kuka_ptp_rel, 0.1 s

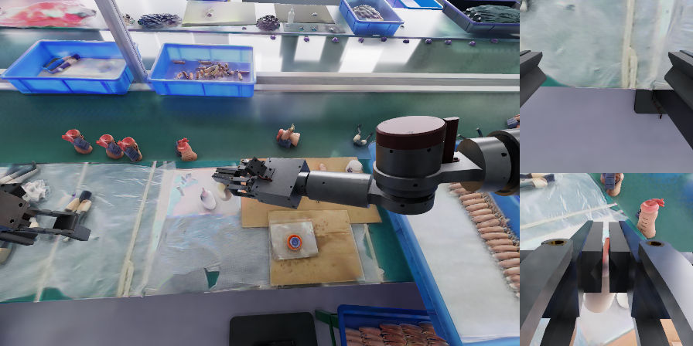R joints 0 101 -22 -55 42 17 67, 461 173 147, 41 76 -50, 89 -45 4, 4. L joints 35 48 -66 -113 -79 130 -70, 328 462 151, 3 -2 -100, 3 -100 3, 82. Camera 205 115 563, 53 -6 -85, -5 -100 4

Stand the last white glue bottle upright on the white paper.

R: PTP_REL {A1 -0.55, A2 0.39, A3 -0.40, A4 0.95, A5 0.21, A6 -0.67, A7 -0.03}
R: GRIP(0.0)
